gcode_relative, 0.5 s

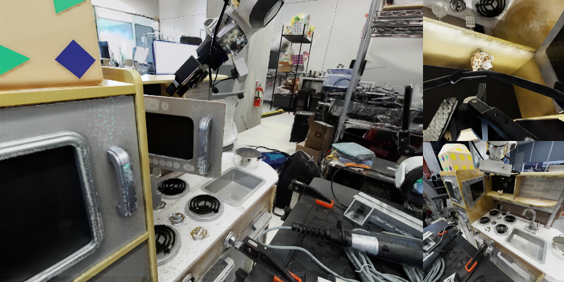R 659 52 390, 48 48 -74, -55 82 17, 79. Camera 231 401 473, 60 -71 -36, -75 -66 4

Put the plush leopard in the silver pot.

G91 G1 X48.2 Y21.8 Z-35.9 A-0.2 B-12.1 C-0.9 S78.5
